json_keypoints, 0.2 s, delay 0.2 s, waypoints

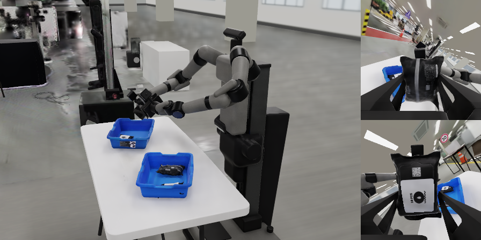R 452 -38 272, -5 96 27, 74 22 -64, 83. L 473 -33 303, 29 -96 2, -79 -22 58, 64. Camera 912 1701 854, -32 -88 -34, -94 34 0
{"right": {"points": [457.9, -153.7, 240.0, 413.9, -49.2, 304.9, 490.0, -27.1, 239.0]}, "left": {"points": [438.4, 82.3, 300.5, 440.1, -42.0, 327.4, 506.0, -23.2, 279.1]}}

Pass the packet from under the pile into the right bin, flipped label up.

{"right": {"points": [458.2, -151.9, 241.7, 421.5, -45.4, 300.0, 482.5, -27.5, 247.7]}, "left": {"points": [439.4, 82.1, 300.8, 443.4, -41.4, 326.2, 504.3, -24.2, 281.4]}}
